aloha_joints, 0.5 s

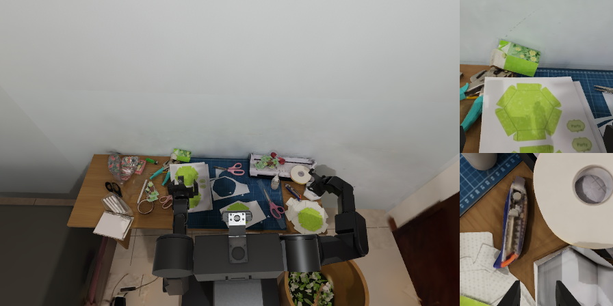R joints -18 49 6 -65 -45 58 55, 431 -439 111, 37 35 -86, 69 -72 0, 26. L joints -2 -6 1 113 5 1 -42, 442 232 187, 93 2 -36, 1 -100 -1, 99. Camera -197 48 1354, 57 -4 -82, -4 -100 2
[-0.034, -0.097, 0.020, 1.970, 0.082, 0.026, -0.739, 0.99, -0.319, 0.861, 0.111, -1.143, -0.787, 1.012, 0.958, 0.26]

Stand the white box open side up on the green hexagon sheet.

[-0.034, -0.097, 0.020, 1.970, 0.082, 0.026, -0.739, 0.99, -0.337, 0.842, 0.124, -1.103, -0.730, 1.031, 0.912, 0.27]
